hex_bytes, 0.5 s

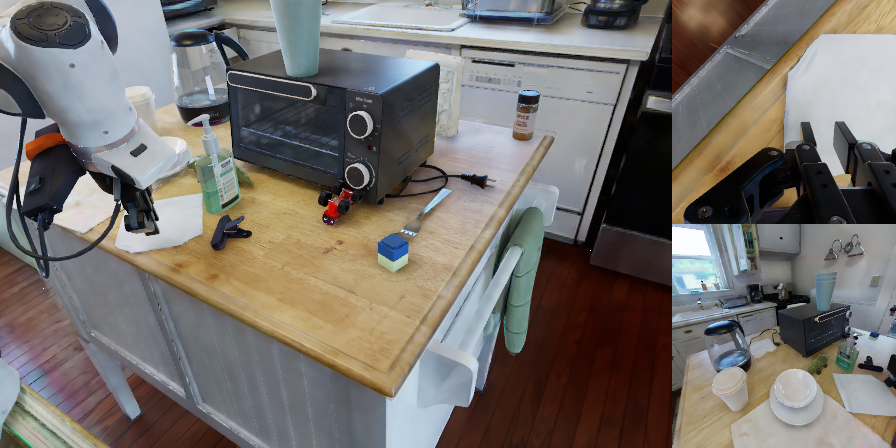R -318 391 601, -9 93 36, -22 -38 90, 22. Camera 437, -3 56 83, 100 5 0

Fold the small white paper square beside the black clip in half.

80B7C389E8027F7810BFA
